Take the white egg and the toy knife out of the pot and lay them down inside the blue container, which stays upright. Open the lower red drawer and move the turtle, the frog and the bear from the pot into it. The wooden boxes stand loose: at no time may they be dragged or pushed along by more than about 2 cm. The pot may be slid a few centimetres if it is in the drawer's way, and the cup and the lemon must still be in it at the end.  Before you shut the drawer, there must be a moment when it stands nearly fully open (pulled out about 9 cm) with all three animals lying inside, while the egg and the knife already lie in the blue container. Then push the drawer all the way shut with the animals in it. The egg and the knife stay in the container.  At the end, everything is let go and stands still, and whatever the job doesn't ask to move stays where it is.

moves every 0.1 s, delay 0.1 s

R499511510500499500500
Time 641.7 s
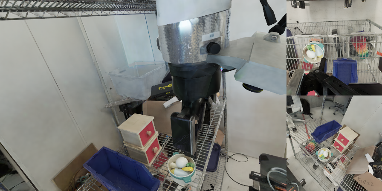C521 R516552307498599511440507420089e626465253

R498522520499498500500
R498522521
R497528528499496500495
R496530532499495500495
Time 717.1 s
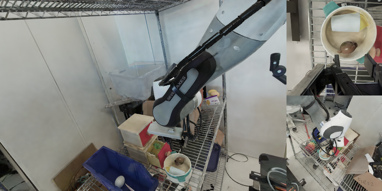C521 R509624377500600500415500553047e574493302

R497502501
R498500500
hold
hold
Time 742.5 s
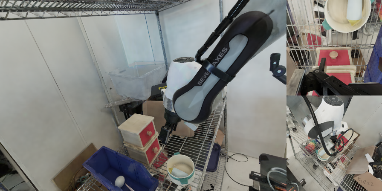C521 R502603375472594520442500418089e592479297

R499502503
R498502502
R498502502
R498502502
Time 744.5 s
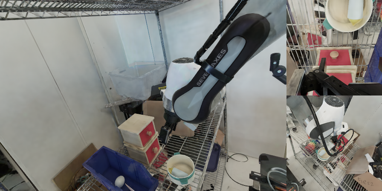C521 R502604376472594520442500418089e591480298

hold
hold
hold
hold
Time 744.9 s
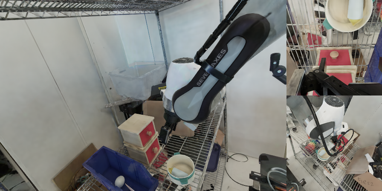C521 R502604376472594520442500418089e591480298

hold
hold
hold
hold
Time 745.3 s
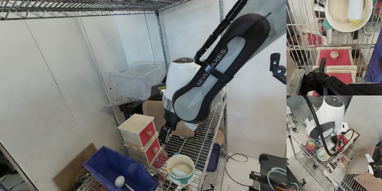C521 R502604376472594520442500418089e591480298

done
